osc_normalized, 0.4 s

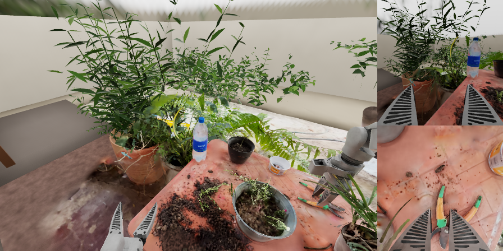R 441 -549 51, 0 0 -100, 94 -33 0, 41. L 357 209 137, 99 0 -14, 0 -100 0, 119. Base. Camera 48 24 685, 84 0 -54, 0 -100 0

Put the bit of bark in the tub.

[0.117, 0.183, -0.001, -0.036, -0.008, 0.417, 0.30, 0.000, 0.000, 0.000, 0.000, 0.000, 0.000, -0.98, 0.000, 0.000, -0.001]
